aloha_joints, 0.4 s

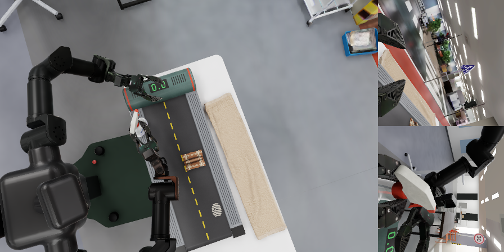R joints 112 -156 -84 -96 -59 -6 29, 298 241 248, -28 95 -15, 96 29 0, 29. L joints -22 80 -73 -82 49 -63 2, 461 362 213, 85 -53 3, -49 -81 -31, 59. Camera 490 21 1477, 4 12 -99, 97 -25 1
[-0.381, 1.402, -1.272, -1.430, 0.852, -1.097, 0.043, 0.62, 1.950, -2.722, -1.471, -1.677, -1.028, -0.108, 0.511, 0.31]

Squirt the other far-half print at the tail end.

[-0.379, 1.402, -1.273, -1.420, 0.858, -1.099, 0.038, 0.63, 2.030, -2.765, -1.483, -1.546, -1.021, -0.252, 0.627, 0.74]
